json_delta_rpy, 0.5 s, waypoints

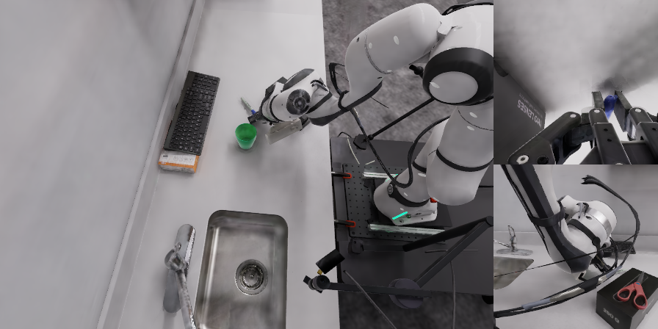R 526 -278 176, 32 -47 -82, 83 56 0, 14. Camera 529 369 1030, 3 -45 -89, -100 -7 0

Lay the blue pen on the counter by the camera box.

{"arm": {"position": {"x": 9.9, "y": -6.0, "z": -4.9}, "rotation": {"roll": -0.3, "pitch": 0.1, "yaw": 0.8}, "grip": 0.00}}
